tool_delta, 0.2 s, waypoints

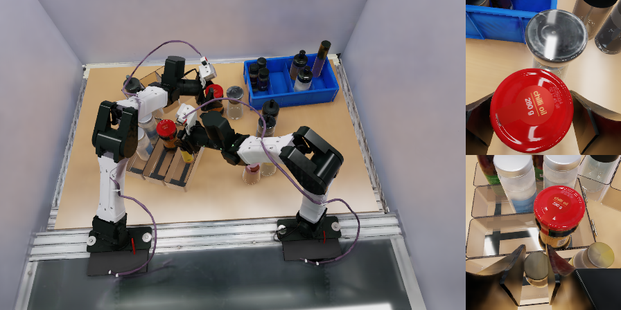R -179 812 477, -90 28 34, 36 1 93, 25. L -61 849 685, 91 35 24, 26 -2 -97, 77. Camera 955, 0 89 46, 100 0 0

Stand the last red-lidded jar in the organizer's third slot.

R492501503499500500483 L500500500500500500472
